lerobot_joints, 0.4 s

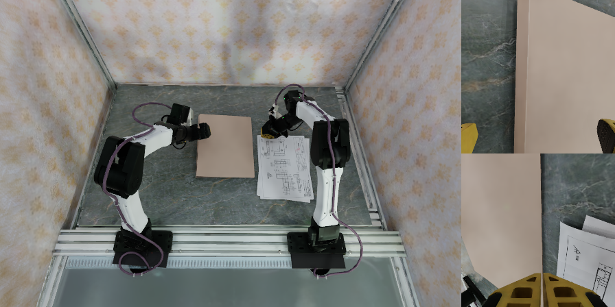R joints 7 130 100 -55 -41 9, 430 -138 51, -3 66 -75, -1 -75 -66, 0. L joints -14 105 65 -15 8 -28, 419 143 66, 49 -31 -82, 3 -93 37, 87. Camera -165 10 949, 49 -1 -87, 1 -100 1
{"right_j1.pos": 7.4, "right_j2.pos": 130.2, "right_j3.pos": 100.0, "right_j4.pos": -55.2, "right_j5.pos": -41.2, "right_j6.pos": 8.7, "right_grip.pos": 0, "left_j1.pos": -14.0, "left_j2.pos": 105.2, "left_j3.pos": 64.6, "left_j4.pos": -14.7, "left_j5.pos": 8.5, "left_j6.pos": -27.6, "left_grip.pos": 93}

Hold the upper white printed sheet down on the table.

{"right_j1.pos": 10.0, "right_j2.pos": 133.3, "right_j3.pos": 97.9, "right_j4.pos": -47.6, "right_j5.pos": -40.9, "right_j6.pos": 11.7, "right_grip.pos": 0, "left_j1.pos": -16.1, "left_j2.pos": 109.3, "left_j3.pos": 61.6, "left_j4.pos": -6.5, "left_j5.pos": 6.6, "left_j6.pos": -30.0, "left_grip.pos": 93}
